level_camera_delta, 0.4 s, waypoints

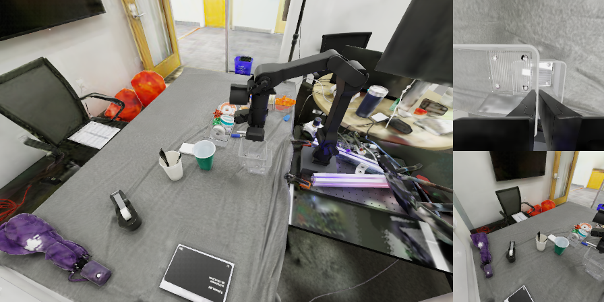R 110 490 512, -2 99 -11, 19 11 97, 1. Camera 667, 0 74 67, 100 0 0

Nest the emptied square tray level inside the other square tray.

R542501540500499500499
